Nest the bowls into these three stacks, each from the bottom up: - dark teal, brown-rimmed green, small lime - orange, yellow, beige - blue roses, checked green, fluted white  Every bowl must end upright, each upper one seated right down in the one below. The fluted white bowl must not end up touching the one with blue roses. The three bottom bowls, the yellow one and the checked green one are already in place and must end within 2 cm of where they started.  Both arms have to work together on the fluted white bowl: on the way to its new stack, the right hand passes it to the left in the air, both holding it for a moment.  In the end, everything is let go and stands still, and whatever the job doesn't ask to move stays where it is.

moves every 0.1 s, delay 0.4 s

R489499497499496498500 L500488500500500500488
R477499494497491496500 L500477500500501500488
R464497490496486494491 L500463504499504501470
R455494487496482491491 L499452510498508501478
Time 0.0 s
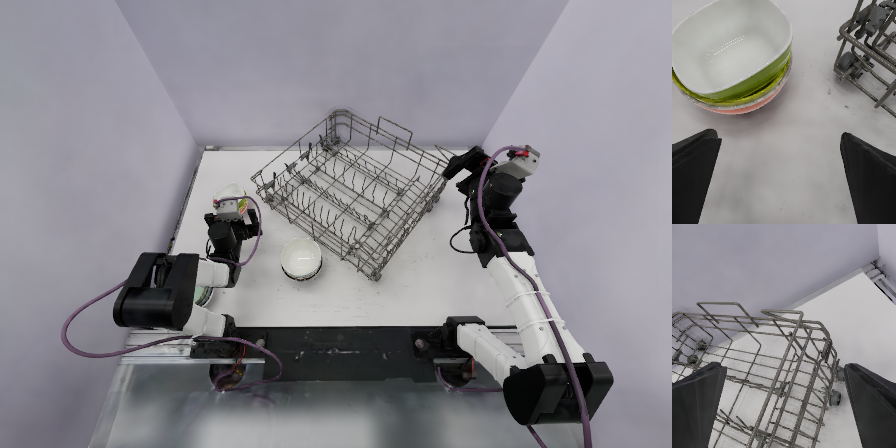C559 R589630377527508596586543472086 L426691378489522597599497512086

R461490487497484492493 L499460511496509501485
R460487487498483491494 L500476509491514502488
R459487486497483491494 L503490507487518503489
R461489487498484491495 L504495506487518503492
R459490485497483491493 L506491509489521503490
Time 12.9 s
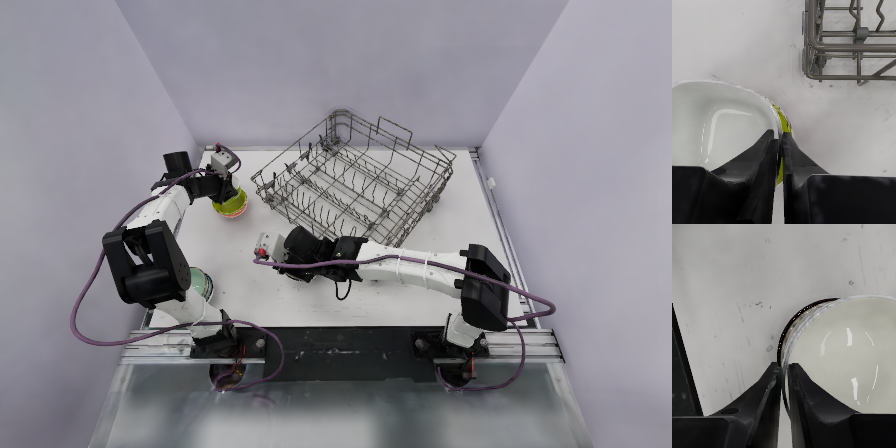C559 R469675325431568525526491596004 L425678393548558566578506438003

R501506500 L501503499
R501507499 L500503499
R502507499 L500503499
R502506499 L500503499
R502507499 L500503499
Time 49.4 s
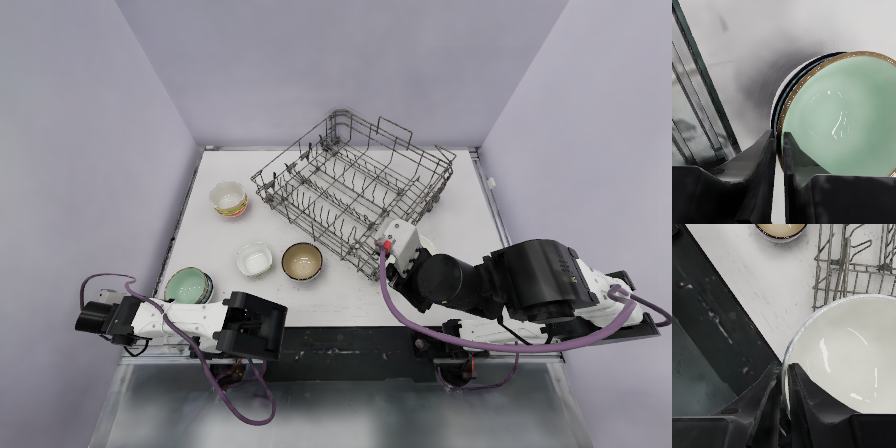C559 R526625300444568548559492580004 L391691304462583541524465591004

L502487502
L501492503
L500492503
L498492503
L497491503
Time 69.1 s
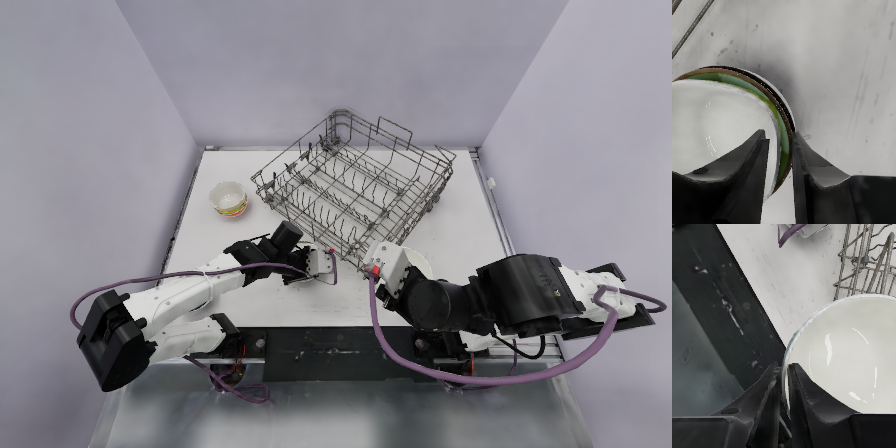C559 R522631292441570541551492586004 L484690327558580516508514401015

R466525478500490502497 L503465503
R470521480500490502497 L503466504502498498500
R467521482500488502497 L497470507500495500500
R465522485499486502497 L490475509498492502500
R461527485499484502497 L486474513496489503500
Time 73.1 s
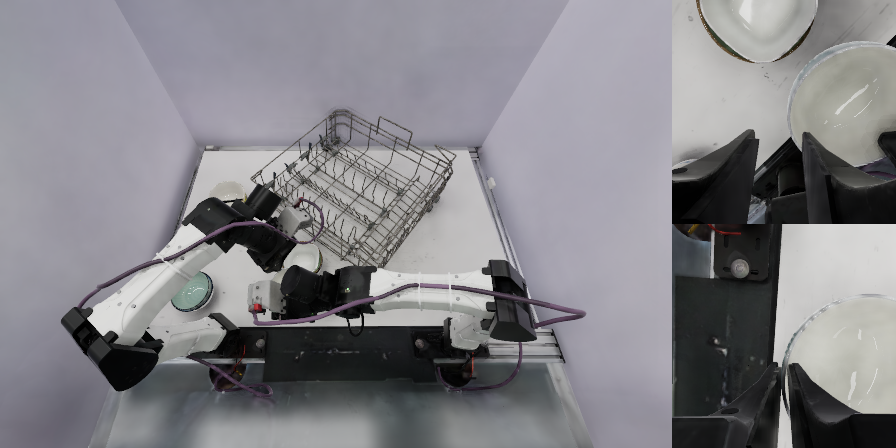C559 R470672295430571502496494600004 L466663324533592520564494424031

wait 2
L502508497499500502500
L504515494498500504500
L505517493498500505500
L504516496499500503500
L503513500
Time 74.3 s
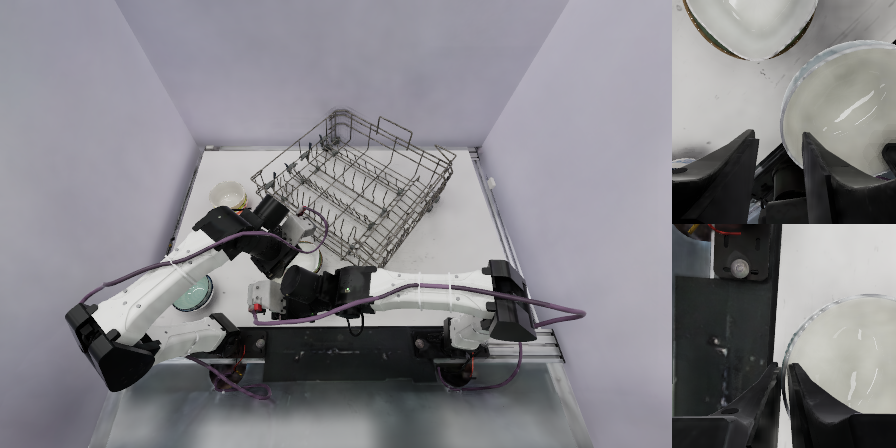C559 R470672295430571502496494600004 L466670322528594519566495425031

L502508499
L502505499
L502501500
L502499500
L502499500
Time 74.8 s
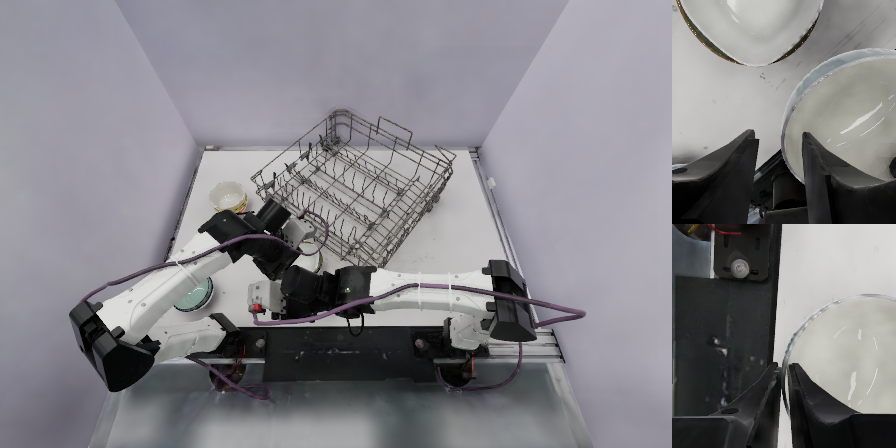C559 R470672295430571502496494600004 L466673322528594519566496425031

hold
hold
hold
hold
hold
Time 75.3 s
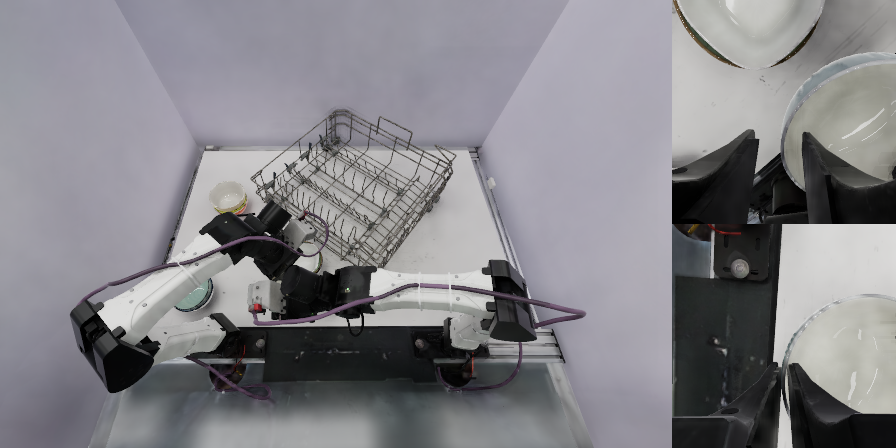C559 R470672295430571502496494600004 L467674323528594519566496425031

hold
hold
L500500500500500501470
L500499500500500501470
L500499500500500500481
hold
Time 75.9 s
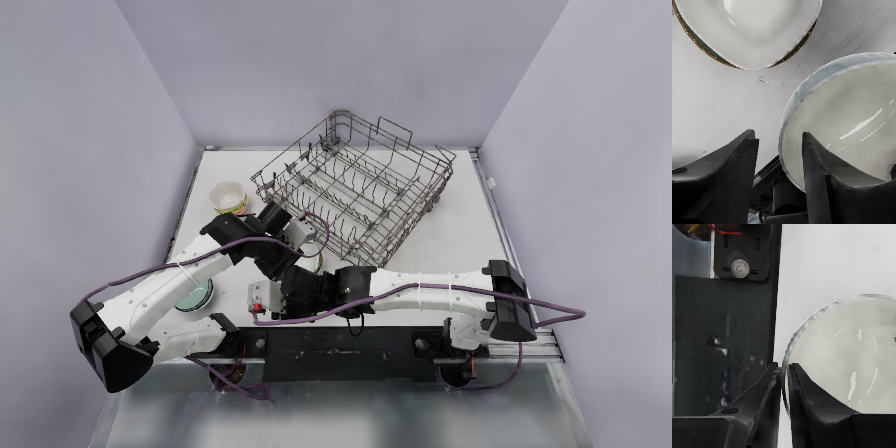C559 R470672295430571502496494600004 L467674322528594519566496425031

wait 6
R500500500500500500523
R500500500500500500523
R500500500500500500520
R502503500
R503504499
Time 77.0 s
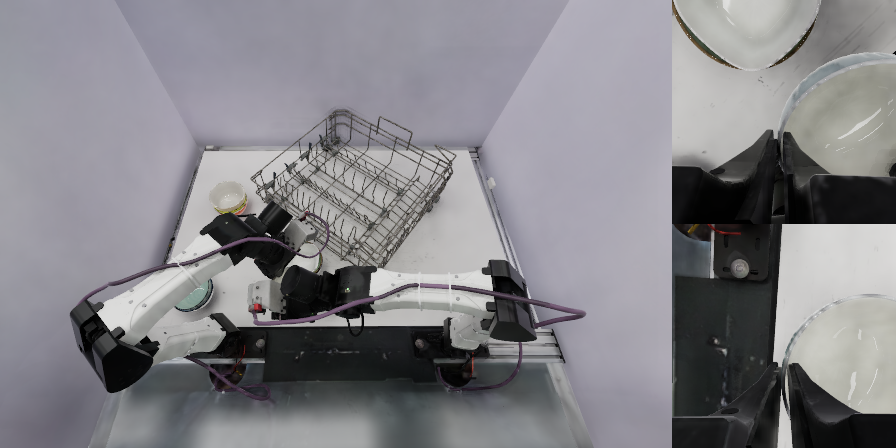C559 R470672295430571502497494600005 L467674322528594519566496425004

R503504499
R503504499
R501489500500500499500
R499474499500500501500
R498468499
R511469497500500501506
R528477495499500498506
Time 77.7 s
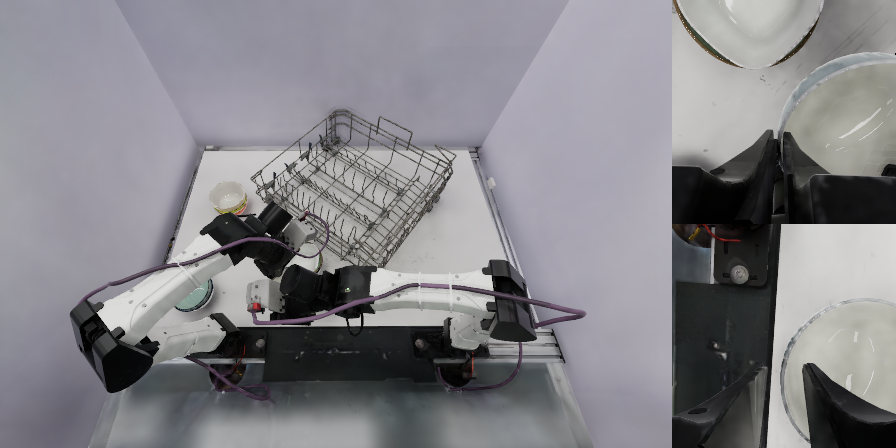C559 R470670295428570502497493600026 L467674322527594520566496425004

R544488493499500496518 L492497502500497500498
R552493493499500496514 L483495504500494500498
R556505492499500494510 L476493506500491500498
R542514494499500493500 L480493504500493499498
R540517494499500492500 L475492503501492499498
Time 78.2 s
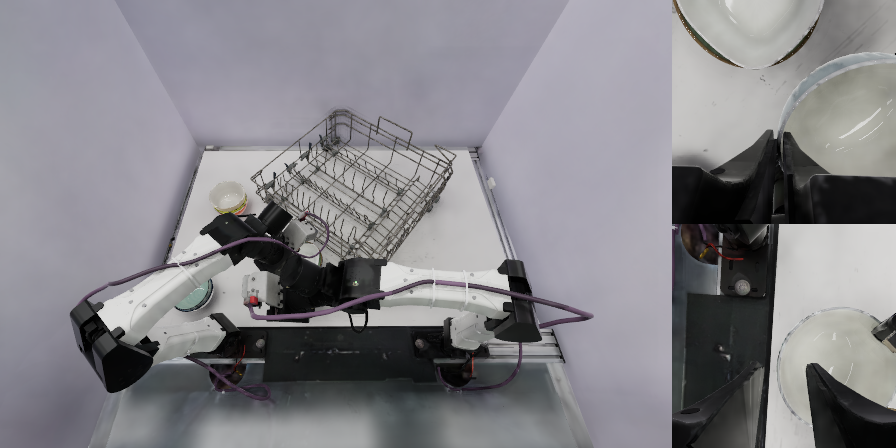C559 R470658295425566503497492600033 L467674322527594520566496425004

R541518494499500492500 L470492503500490499498
R550519493498500492500 L461491505500486499498
R541514495499500493500 L470493502500490499498
R540512495499500494500 L469494500500490499498
R541514495498500493500 L467495499500490499498
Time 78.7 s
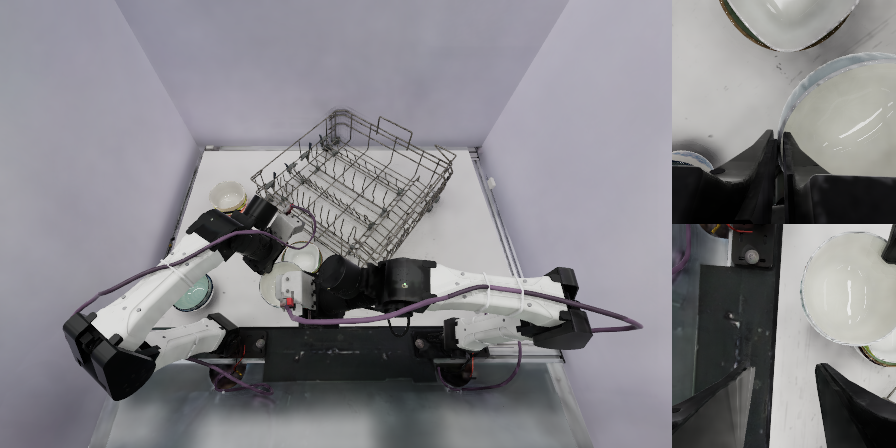C559 R487654293425566503497492600044 L458672325524594523575497434004

R546520495498500491500 L461495500500487499498
R544518495498500492500 L457495499500485500498
R536515495498499493500 L458496497500486499498
R529516495498498493500 L460497497500487499498
R520518496498498492500 L460499495500487499498
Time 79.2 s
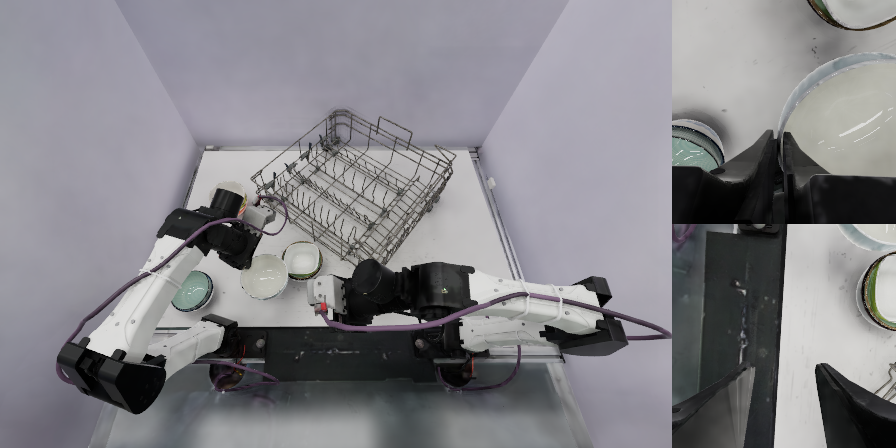C559 R500653291425566504498492600044 L444670327520594528586497449004

R513519496498498492500 L460500494500488499498
R508518496498498493500 L462500494500488499498
R506518496498498493500 L461502493500488499498
R505517496498498493500 L462504493500488498498
R505516497498498494500 L462506493500488498498
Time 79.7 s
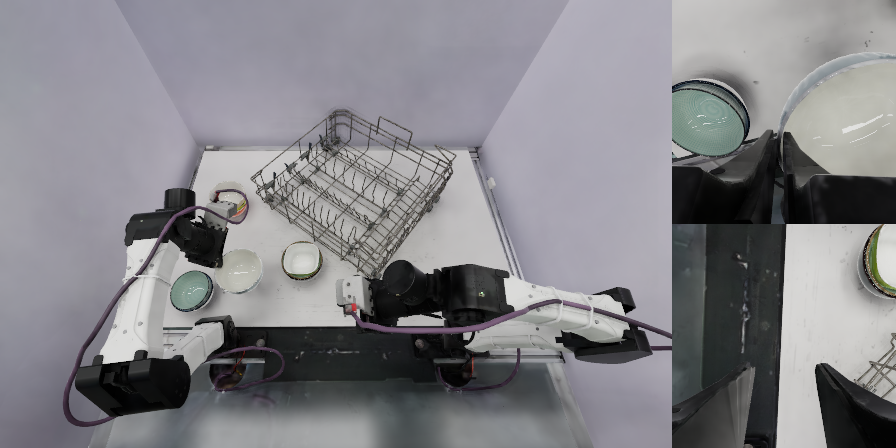C559 R511652290425566505499492600044 L426669327512594532596497473004

R504515497498498494500 L462507492500487498498
R503511498499498496500 L461508492501487499498
R501506499 L461508492502487499498
L461509493503488500498
L465510494503490500498
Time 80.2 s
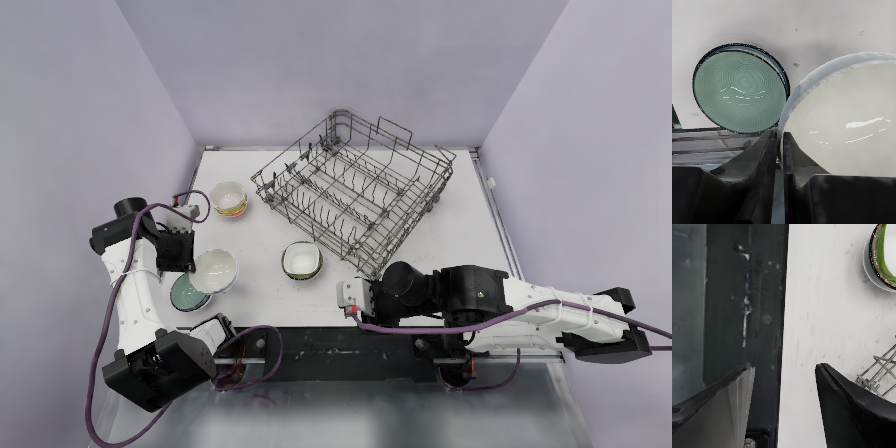C559 R512655290427568503498493600044 L409670324504594533600497496004

L470509496503492500498
L476508497502494500498
L481507499502495500498
L485506499502496500498
L487506499503496500498
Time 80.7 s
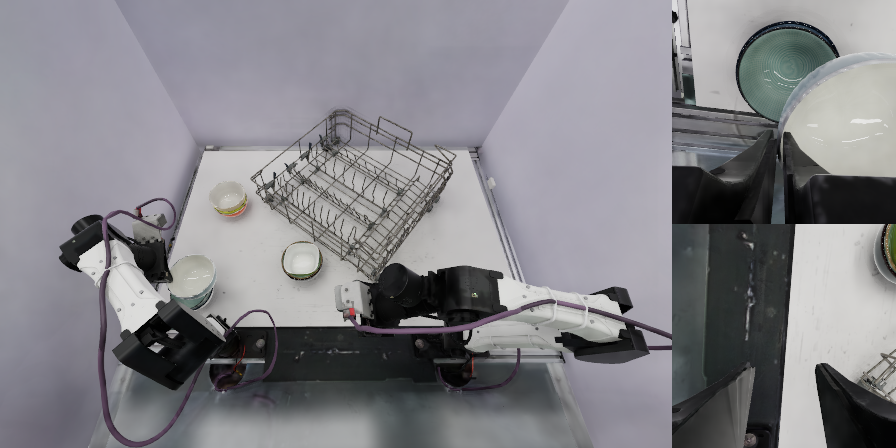C559 R513657289429571502496494600044 L394672318498594533599497516004

L488505499502497499498
L490506500502497499498
L491506500502498499498
L490505500502497499498
L491505499502497499498
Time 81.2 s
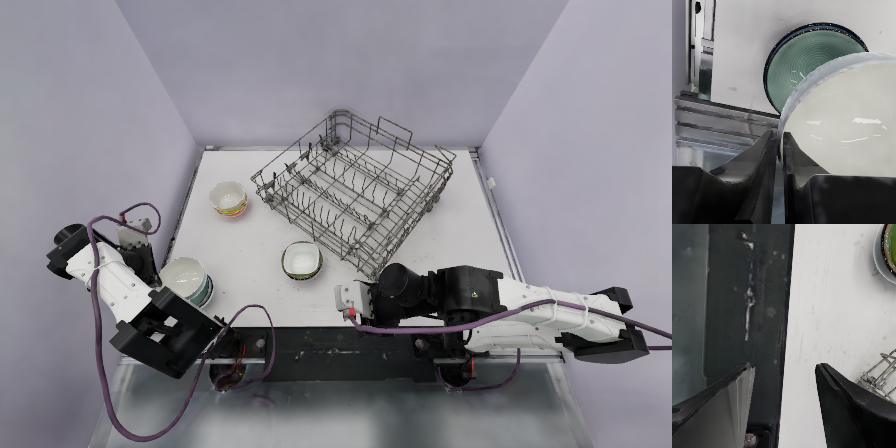C559 R513657289429571502496494600044 L387674316494594534597498525004

L494505501
L497503502
L498502503
L499502502
L499502502
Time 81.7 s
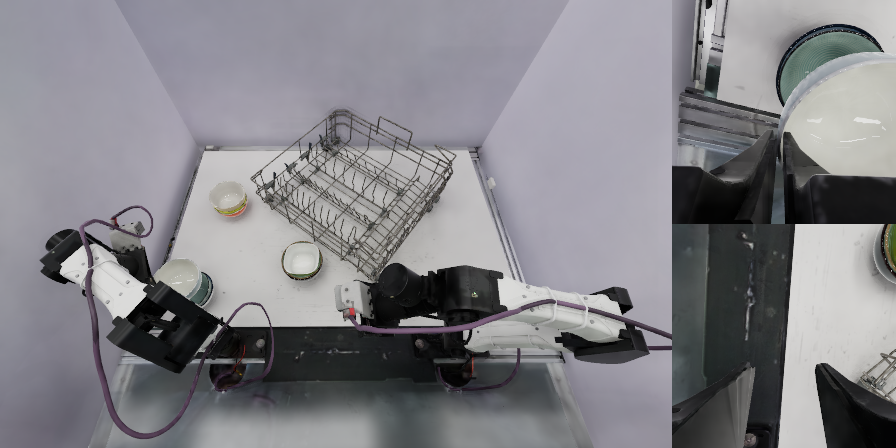C559 R513657289429571502496494600044 L384675315493594533596497528004

L499502502
L500502502
L500502501
hold
L501502499
L501501499
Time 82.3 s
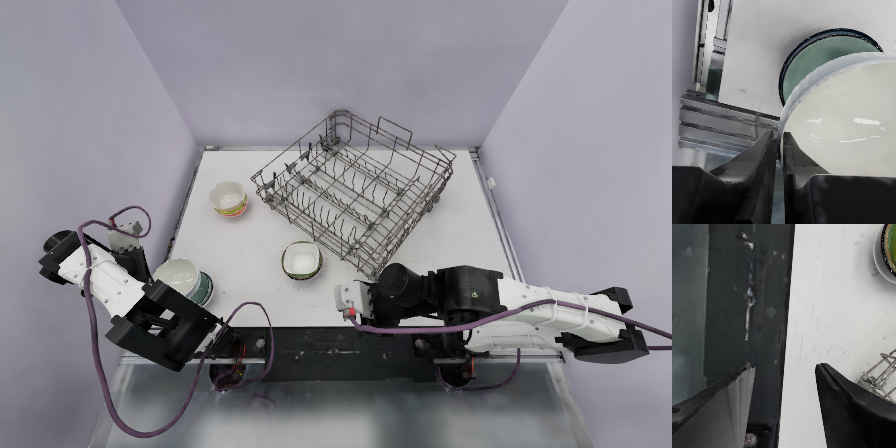C559 R513657289429571502496494600044 L384676316493594534596496529004

L501502499
L501501499
L501501499
L502512499500501499498
L502521499
L502521499500501498498
L501520500
L498516502
L499517502
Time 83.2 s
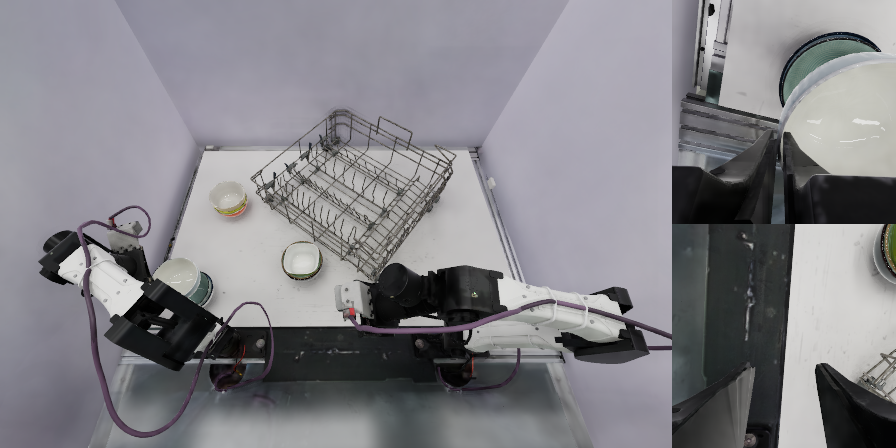C559 R512657289429571502496494600044 L383677316494593535596496528004

L500513501
L499511501
L499510501
L500511500
L501512500
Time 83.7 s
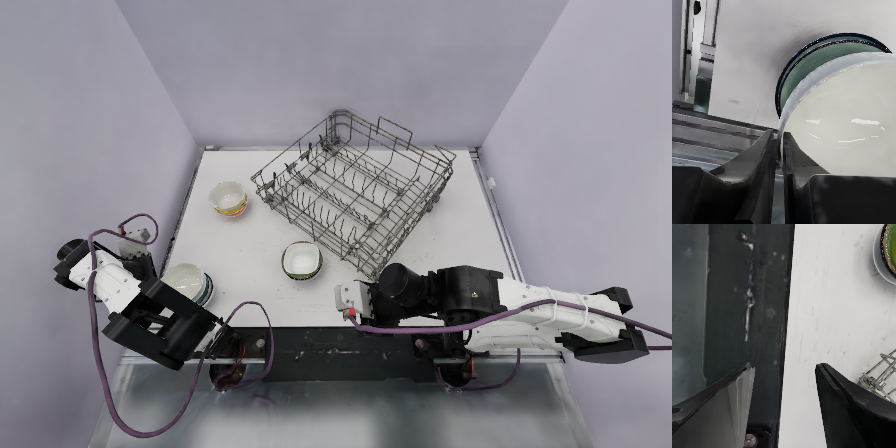C559 R512657289429571502496493600044 L384684316496594535596494528004

L501512500
L501511500
L501508500
L500504500
L501503500
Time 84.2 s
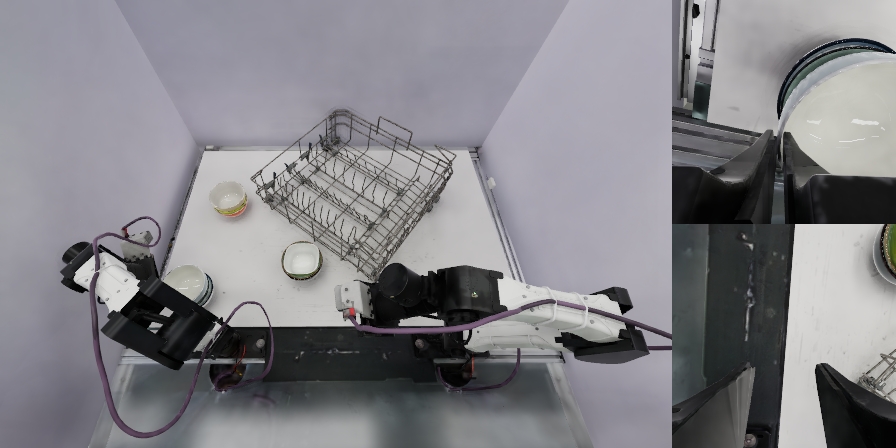C559 R512657289429571502496493600044 L384688316495594535596495528004

L502503500
L502503500
L502502500
hold
hold
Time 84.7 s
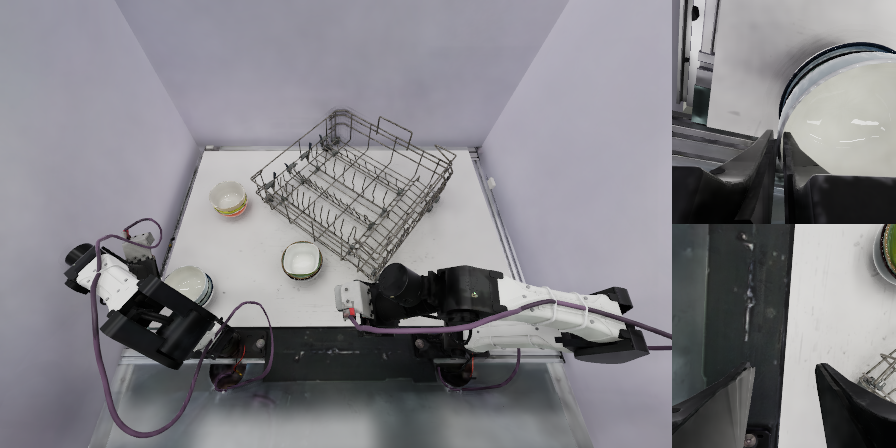C559 R512657289429571502496493600044 L383689316495593535596495528004

hold
L501500500500500500519
L501500500500500500519
L501500500500500500517
hold
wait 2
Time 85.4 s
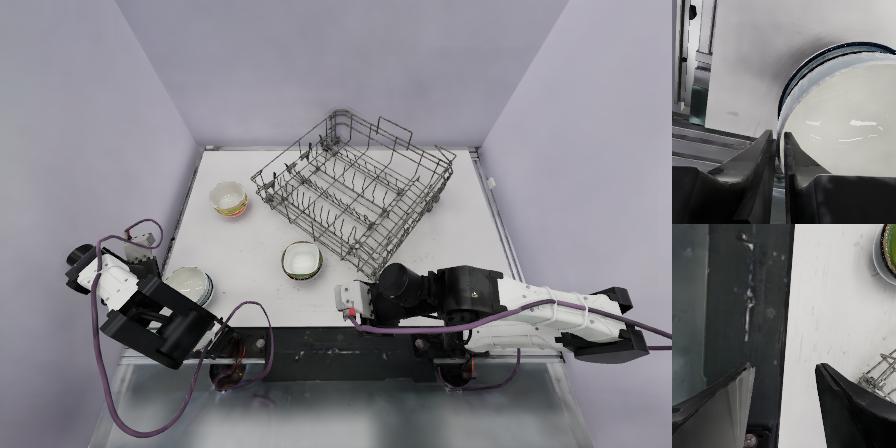C559 R512657289429571502496493600044 L384690316495593535596495527013

hold
L495484500500500502500
L491468501501500503500
L494456496501500503511
L497450489501500503511
L509462477500500501524
L516472472499501499517
L519480473499502498511
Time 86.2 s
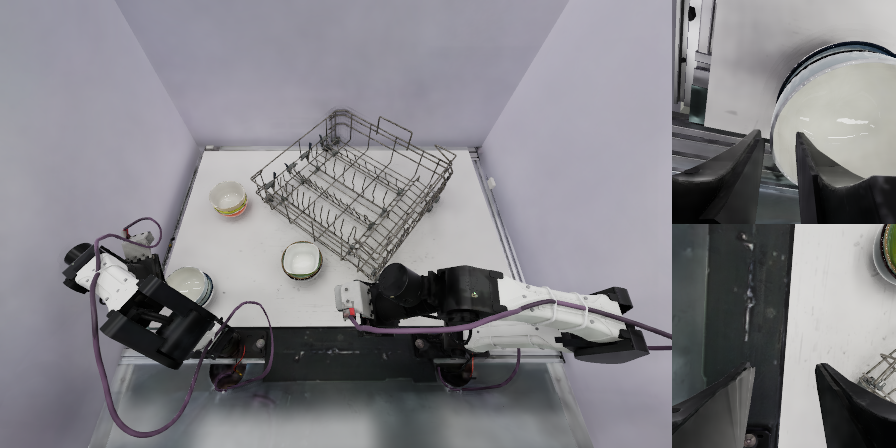C559 R512657289429571502496493600044 L382685317494593537596496527025

L516483479499503498500
L512486485500503499500
L509487488500503499500
L508488490
L507489491
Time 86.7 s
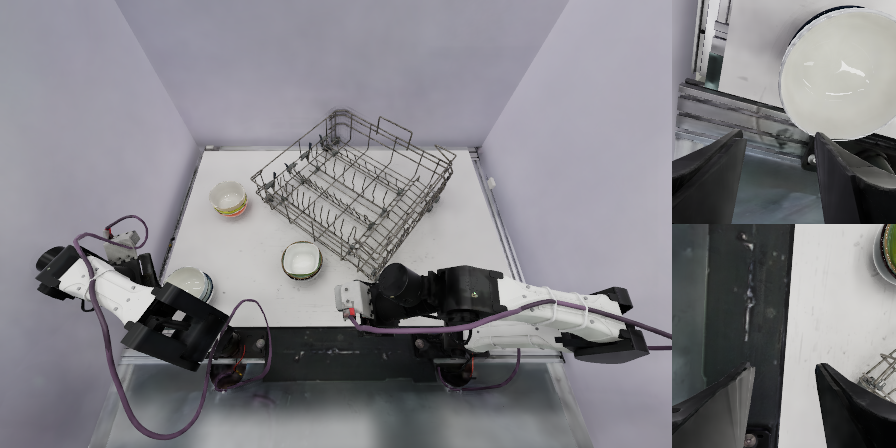C559 R512657289429571502496493600044 L385676308493593536595496530048

L507489492
L506489492501502500500
L507490492
L505491494
L503491497
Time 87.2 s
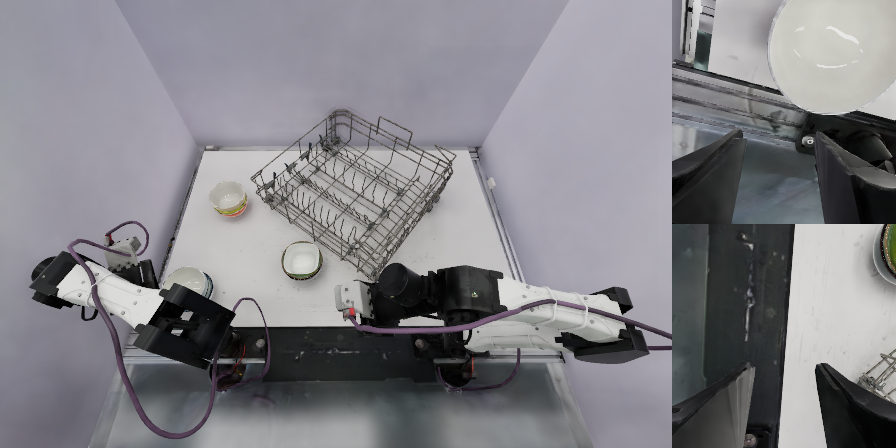C559 R512657289429571502496493600044 L388674305495594535596495529048

L502492499
L501492500
L500492500
L500492500
L500492500
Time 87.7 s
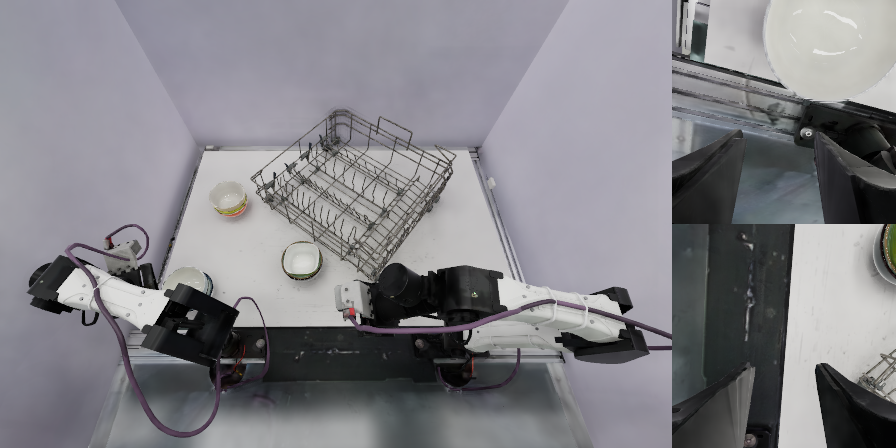C559 R512657289429571502496493600044 L389674302495594535596494528048

L500495500
L501497500
hold
hold
hold
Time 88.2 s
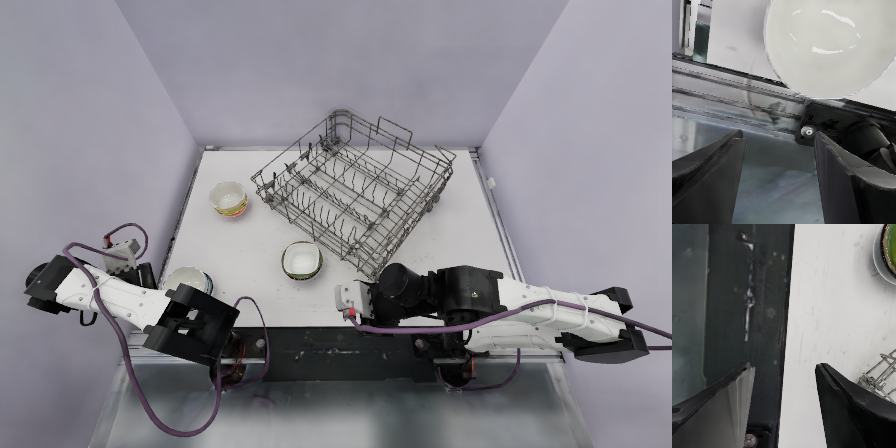C559 R512657289429571502496493600044 L389672302495593536596495527048

hold
hold
hold
hold
hold
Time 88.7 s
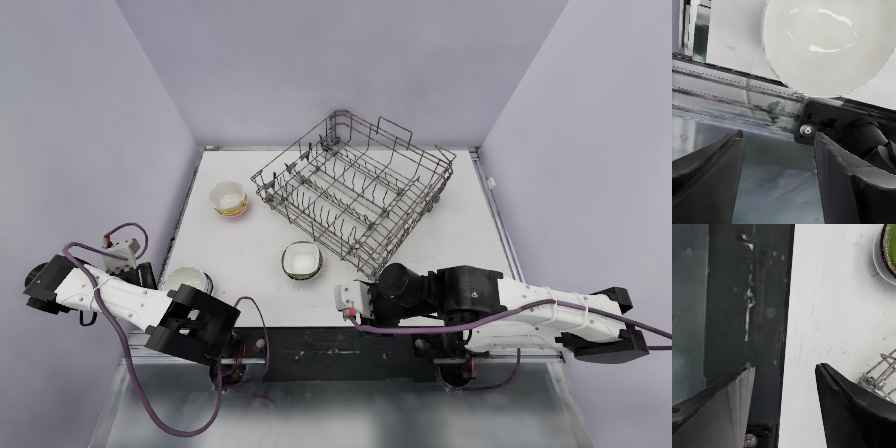C559 R512657289429571502496493600044 L390672302495593536596495527048

hold
hold
hold
hold
hold
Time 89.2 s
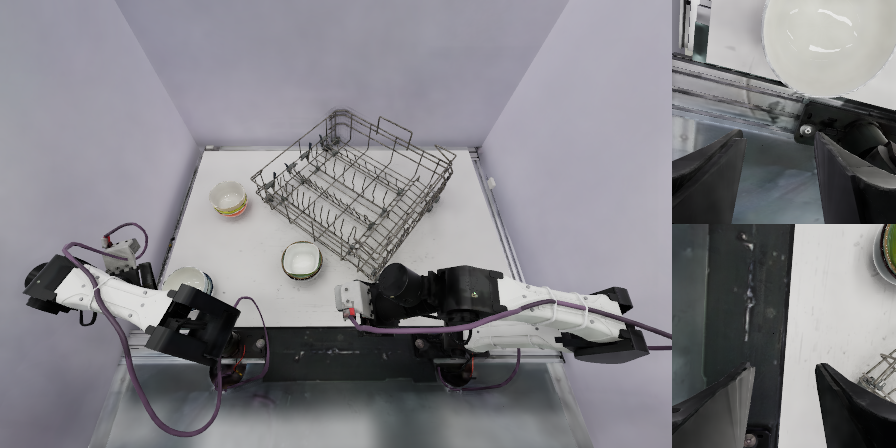C559 R512657289429571502496493600044 L390672302495593536596495527048

hold
